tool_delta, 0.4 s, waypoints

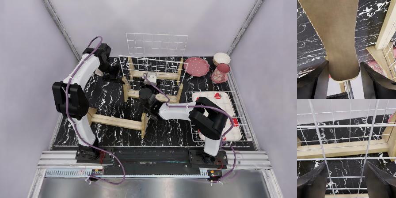R 10 655 506, 18 0 98, 98 0 -18, 48. L -159 688 540, 29 94 17, 17 -22 96, 42. Camera 854, -1 86 51, 100 1 0

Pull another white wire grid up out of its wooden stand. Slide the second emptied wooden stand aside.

R506500501501499497457 L499498505500499501494
